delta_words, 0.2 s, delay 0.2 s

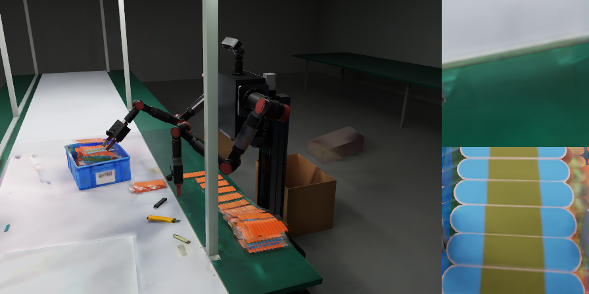R -636 737 2027, -61 70 -36, -50 0 86, 63. L -204 835 1679, 0 100 -1, -16 1 99, 70. Base. Head 0 48. Camera 925, 0 34 94, 100 0 0

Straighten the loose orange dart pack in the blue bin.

R right 3 down 14 away 12 cw 1 tipright 1 close 42 L right 45 away 86 ccw 7 open 1 B500500500 E500499
